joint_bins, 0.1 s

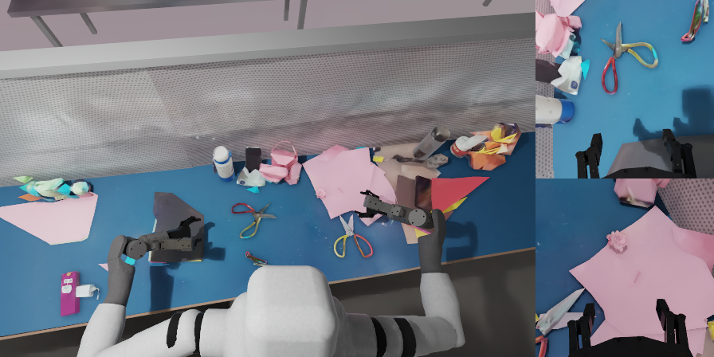R joints 1 52 0 -90 -1 0 63, 449 -320 147, 46 55 -70, 89 -27 37, 72. L joints 44 58 -28 -107 -6 -22 -56, 321 314 145, 40 -64 -66, -87 -4 -48, 72. Camera 56 57 1256, 40 0 -92, 2 -100 1

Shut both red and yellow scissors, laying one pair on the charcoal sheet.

132 129 124 130 128 124 129 255 124 131 133 129 129 127 129 255
